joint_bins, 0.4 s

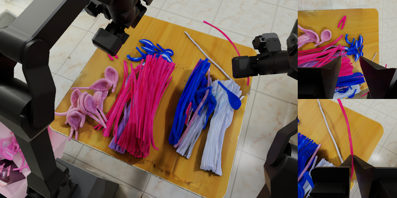R joints -1 138 122 -50 -20 -29, 561 -164 69, 38 34 -86, 54 -84 -9, 2. L joints -5 113 118 -78 -6 -84, 432 192 209, 29 9 -95, 95 -18 27, 38. Camera 89 -14 626, 39 17 -91, 39 -92 0

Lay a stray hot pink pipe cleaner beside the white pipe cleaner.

128 149 133 132 130 129 0 128 128 128 128 128 128 118
